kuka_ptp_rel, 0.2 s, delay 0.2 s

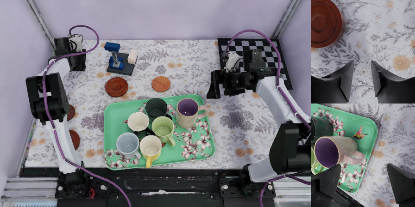R joints 2 85 67 -41 -29 -8, 329 -212 161, 43 51 -75, 40 -85 -35, 89. L joints 10 127 95 -13 8 14, 563 394 59, 71 -1 -70, -9 -99 -8, 32. Camera -182 7 948, 51 2 -86, 0 -100 -3

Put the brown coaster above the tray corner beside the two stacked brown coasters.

L: PTP_REL {A1 -1.54, A2 -4.46, A3 -7.22, A4 3.01, A5 0.03, A6 -4.09}
L: GRIP(31.9)
